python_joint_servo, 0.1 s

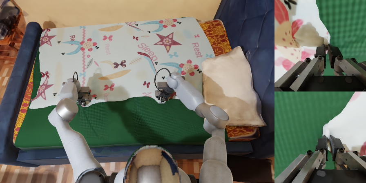R joints 1 74 -46 45 -3 -19 -70, 584 -70 236, -4 23 -97, 100 7 -3, 9. L joints 156 56 -55 -36 -50 -12 53, 554 516 237, -3 5 -100, -100 -5 3, 9. Camera 6 -2 1519, 46 8 -89, 3 -100 -8
right.servo_j([0.010, 1.289, -0.804, 0.786, -0.045, -0.331, -1.227])
right.gripper.move(0.009)
left.servo_j([2.717, 0.982, -0.965, -0.633, -0.870, -0.218, 0.921])
left.gripper.move(0.009)

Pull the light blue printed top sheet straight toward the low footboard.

right.servo_j([0.006, 1.283, -0.805, 0.794, -0.048, -0.331, -1.217])
right.gripper.move(0.000)
left.servo_j([2.717, 0.981, -0.967, -0.633, -0.868, -0.217, 0.921])
left.gripper.move(0.000)
